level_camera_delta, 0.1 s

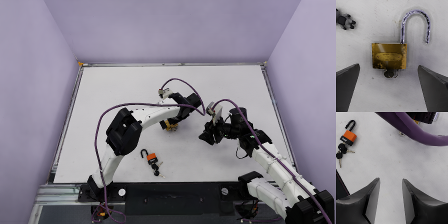R 136 796 369, -74 53 40, 58 22 78, 36. L -1 883 488, -32 82 48, 85 2 52, 88. Camera 953, -1 86 51, 100 2 0

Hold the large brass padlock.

R500500500500500500499 L496519505501501500500
